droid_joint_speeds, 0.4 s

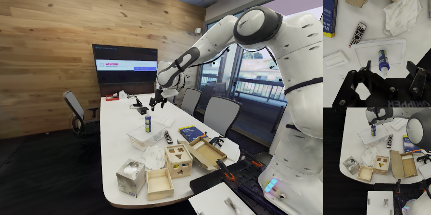R joints 14 28 8 -103 -8 143 5, 656 265 345, 19 6 -98, -34 94 -1, 88. Camera -106 577 656, 86 -39 -34, -41 -91 2

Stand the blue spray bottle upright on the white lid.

[0.00, 0.00, 0.01, 0.00, -0.01, 0.00, 0.01, 0.00]
